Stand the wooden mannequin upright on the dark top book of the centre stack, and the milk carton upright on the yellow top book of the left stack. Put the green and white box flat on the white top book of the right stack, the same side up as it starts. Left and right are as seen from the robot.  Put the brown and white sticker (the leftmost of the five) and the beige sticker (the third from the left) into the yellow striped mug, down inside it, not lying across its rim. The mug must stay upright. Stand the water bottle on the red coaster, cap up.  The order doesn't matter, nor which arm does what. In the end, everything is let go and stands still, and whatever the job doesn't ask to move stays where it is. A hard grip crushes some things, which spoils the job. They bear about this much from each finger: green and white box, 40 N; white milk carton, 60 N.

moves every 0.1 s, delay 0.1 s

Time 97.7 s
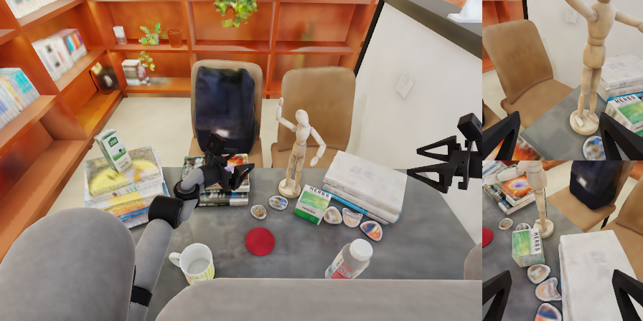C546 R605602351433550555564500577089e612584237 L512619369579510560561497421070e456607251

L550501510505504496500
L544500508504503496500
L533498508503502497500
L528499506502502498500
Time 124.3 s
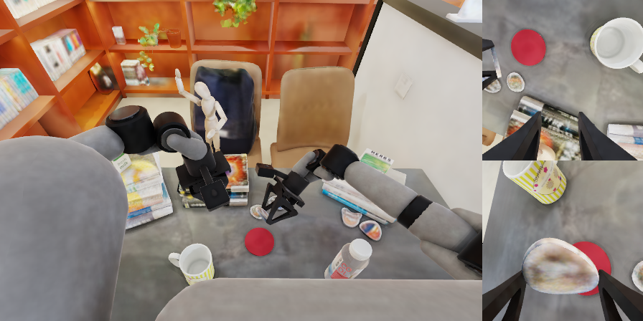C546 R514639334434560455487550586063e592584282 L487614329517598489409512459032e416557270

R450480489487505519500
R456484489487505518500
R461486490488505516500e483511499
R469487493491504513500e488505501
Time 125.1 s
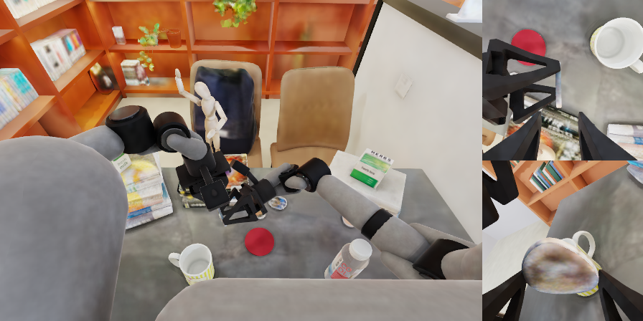C546 R490630327416523451475563574063e582592282 L487614329517598489409512459032e416557270

R497496500
R498497501
R499497501
R498497501
R498498502
R499498501
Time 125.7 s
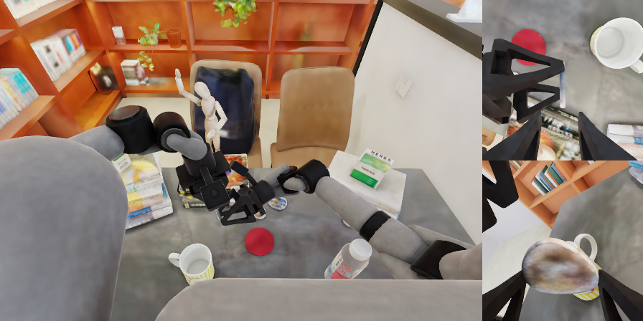C546 R489630327415522451474563573063e581592282 L487614329517598489409512459032e416557270

R500498501
hold
hold
L500508500498498500500
L500516500497496501500
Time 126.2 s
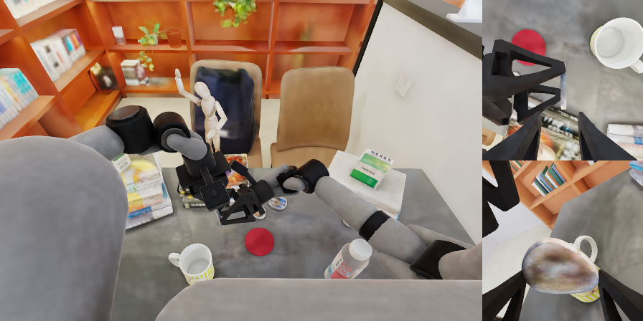C546 R489630327415521451474563573063e581592282 L487614329517598489409511459032e416557270

L501522498497496500500e503500503
L504522496e503497504
L501513501
L501507503
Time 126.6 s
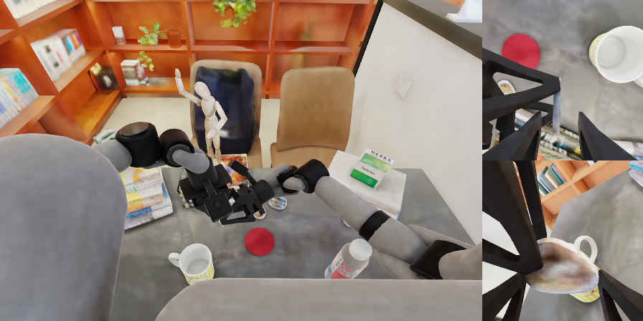C546 R489629327415521451474563573063e581592282 L487623327517598486411510456032e417558271

L503503501500500500495
L502501500499500500495e501496503
L501500499499500500492e500494502
L501498502501499500492
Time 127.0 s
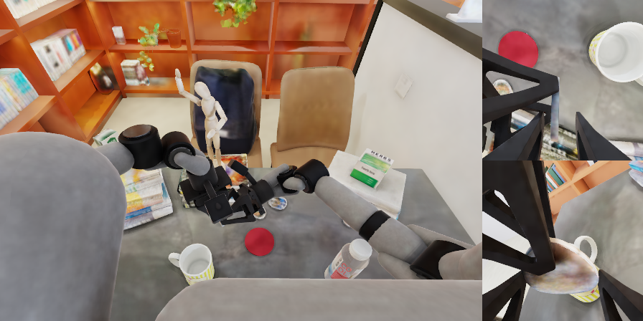C546 R489629327415521451474563573063e581592282 L488625327517598486411509456025e417558271

L501498501501499500492
L501498500500500500492
L501498500500500499492
L500499500500500500494
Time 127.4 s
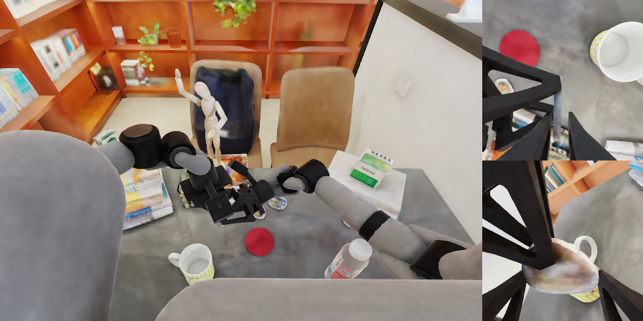C546 R489629327415521451474563573063e581592282 L488624328517598487411509455012e417557272

L501499500500500500495
L500499500500500500495
L499500500500500500495
L499500499500500500495
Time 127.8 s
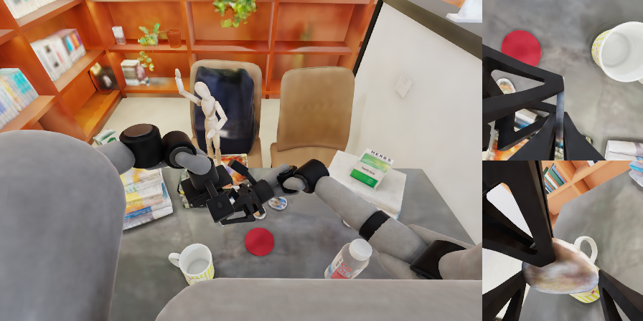C546 R489629327415521451474563573063e581592282 L488624328517598487411510455005e417557272

L499500499499500500495
L499500500500500500495
L500499500500500500506
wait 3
R500500500500500500518
R500500500500500500518
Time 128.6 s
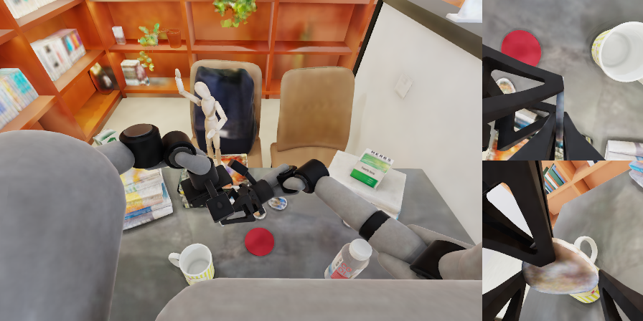C546 R489629327415521451474563573069e581592282 L488624328517598487411510455005e417557272

R500499500500500500511
hold
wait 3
R507498504 L499494499500498501500
R515496509 L496489497499497502500
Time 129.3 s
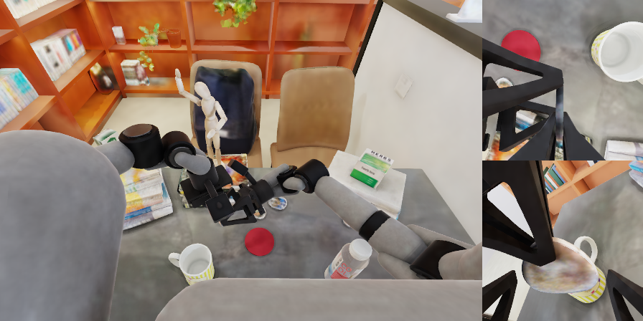C546 R489629327415521452474563573079e581592282 L488624328517598487411510454005e417557271

R524501515504500494495 L492494491499493505500
R528506519507500490495 L490501486499488508500e494477494
R524513519512501485492 L488507479499485510500e494474492
R519518518514501481495e512479512 L485506480500483512500
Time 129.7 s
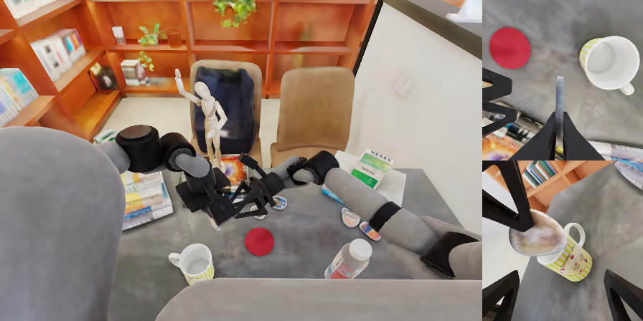C546 R499632335418536456483558580072e585587285 L485624321510598485420499441005e415550269

R515520514514500480500e509480512 L484504482501482512500
R516519515514500480500 L485505479499483512500
R518521516514501480500 L487507478498485510500e501486498
R516520513514500481500 L490506482499487508500e502486501
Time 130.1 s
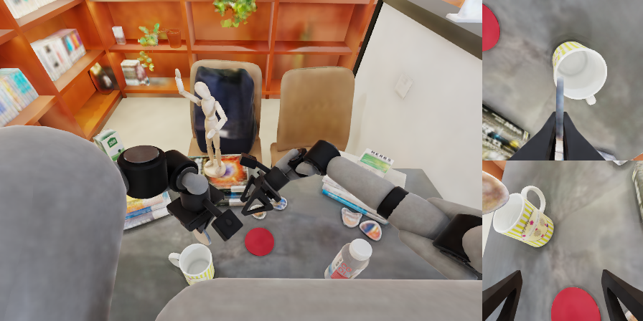C546 R504639341429562466497545589070e588582288 L480626314498599485436488424005e414546266

R515520514514500481500 L490500494502490507500
R516519515514500480500 L491499498502492507500
R515519515514500481500 L497500493500495504500
R513518515514500482500 L499501495500497502500e503489505
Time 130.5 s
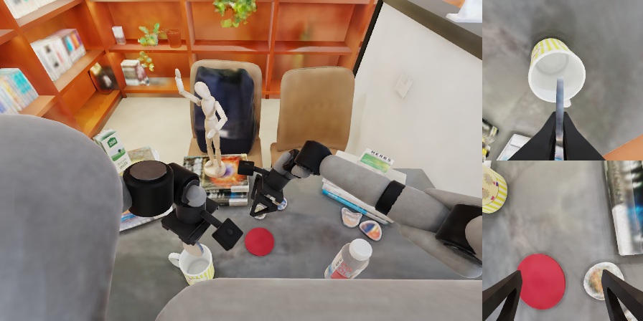C546 R511648348450585482508525596070e587579290 L476627309491598484449482416005e414543266

R513517513512501483500 Le504486506
R511515511510501485500 L499497507
R508511510508500488500 L500496508
R507509507506500490500 L501500502
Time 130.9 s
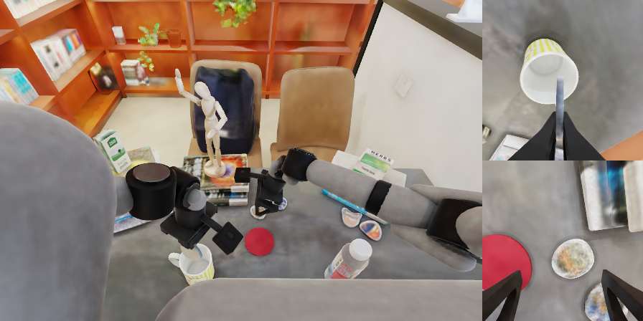C546 R517655354472596499513505599070e584578293 L475627308489598483451480415005e415539268

R505506504504500494500 Le504489505
R503504502503500496500 Le505486506
R502503500502500497500 L499496505
R500502497 L500497505
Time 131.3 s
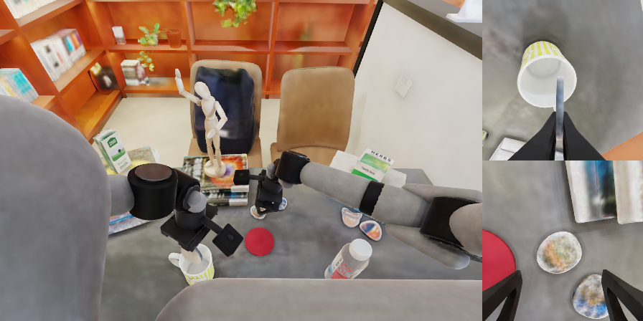C546 R518657355477597504514500599070e582578293 L475628308490598483451480415005e416537269

R500501497 L500501497
R500501498 L500501497
R500501498
hold
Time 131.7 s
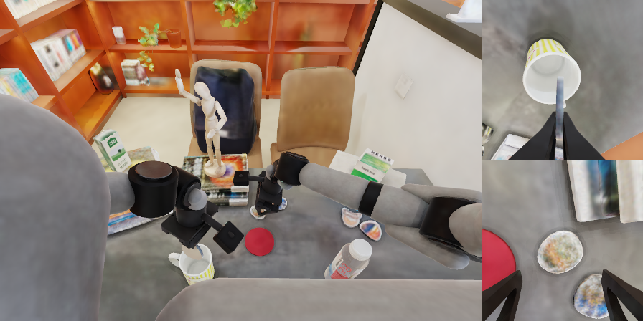C546 R518657355478598504514499599070e582578293 L476627308490598484451481415005e416537269

hold
hold
hold
hold
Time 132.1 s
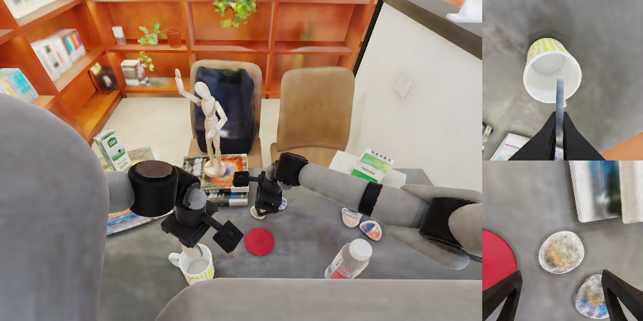C546 R518657355479598504514499599070e582578293 L476627308490598484451481415005e416537269

L500506499
L500513499
L500517499
L501517499
L501516500e505503507
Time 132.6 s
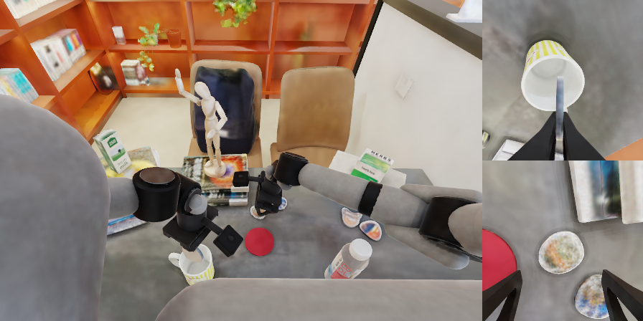C546 R518657355479598504514499599070e582578293 L476632308490598484451481415005e417539270

L501517500e505502508
L500514503
L501513504
L501516501
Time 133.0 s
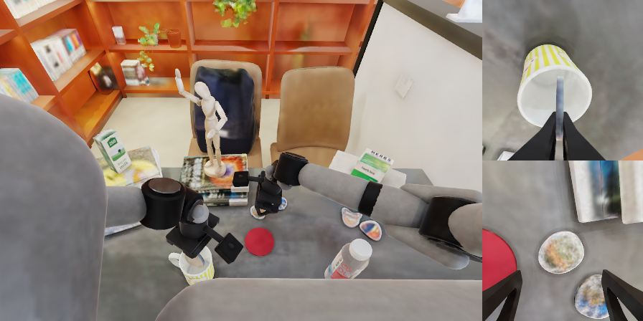C546 R518657355479598504514499599070e582578293 L476639308490598483451481415005e419542273

L500517500
L501516500
L501516501
L501517501
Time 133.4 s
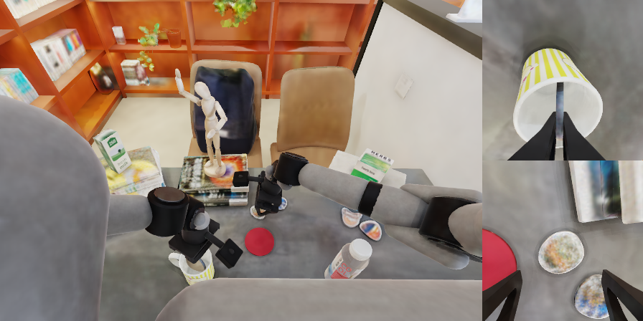C546 R518657355479598504514499599070e582578293 L475646308490598483451480415005e420546274

L501517500
L501513500
L502509501
L501504502501500499514
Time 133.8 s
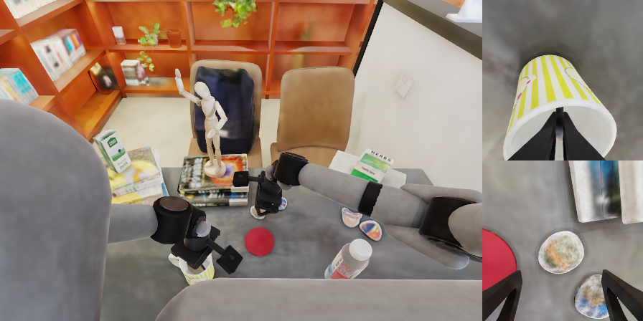C546 R518657355479598504514499599070e582578293 L475652307490598483452480415005e421550275

L501501503501500499507
L500499502
hold
hold
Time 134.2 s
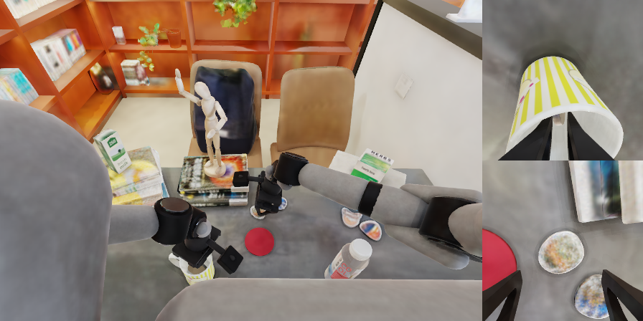C546 R518657355479598504514499599070e582578293 L476653308490598484452481415013e421551275

hold
R499507500 L502492502
R497513500 L502484503
R495516500500499501500 L502475504
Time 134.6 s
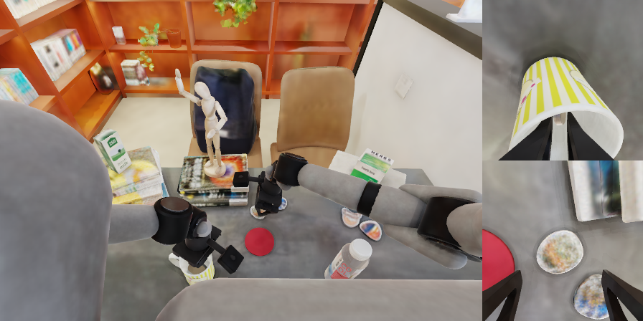C546 R519659355480598504514499599070e581578294 L477652308491598484451482415013e421550275

R493514500 L500474504
R495509501 L499481503
R497504502 L498485502
R498502503 L498485499
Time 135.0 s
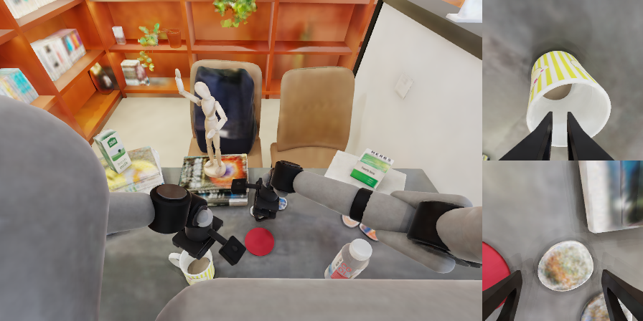C546 R517664354479598503513500599070e578580293 L478644309491598485450482415013e420546274

R499502503 L499485500
R499501503 L498489500
R498502503 L498491499
R499503503 L498491499
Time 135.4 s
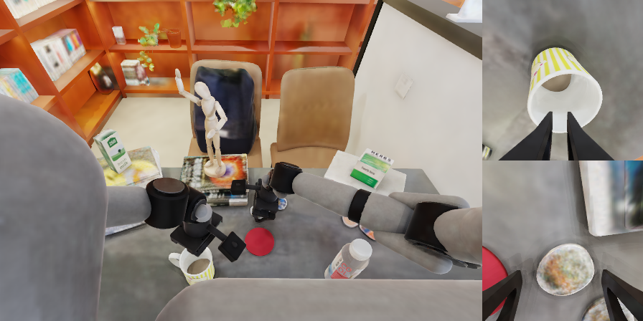C546 R517666354479598503513500599070e578581293 L478640309491598485450482415013e419543274

R499502502 L499493500
R499502502 L498496500e502492503
R499503503 L499497499e502492503
R499504502 L498499501
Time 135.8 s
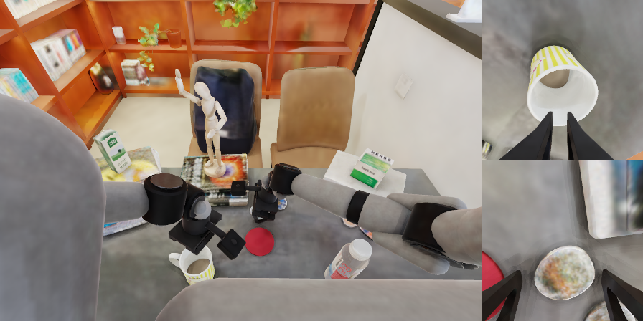C546 R517667354479598503513500599070e577581293 L477638310491598484451482415013e419541274

R499505502
R500503502501500501495
R500500500500500500495 L500500500 B500500500
R500500500500500500492
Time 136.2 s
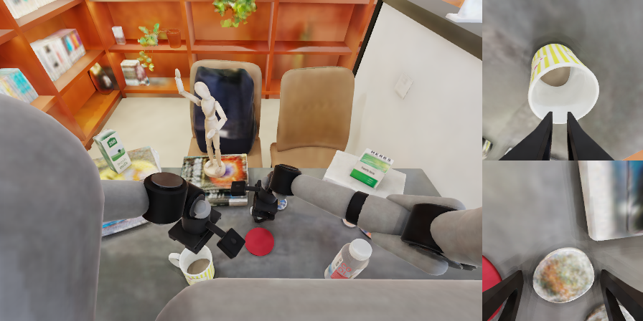C546 R516667355479598504513499599067e577582293 L477638310491598485451482415013e419540274

R499500501500500500492
R500500500500500500492
R498498500500500501492
R498499500500500501492
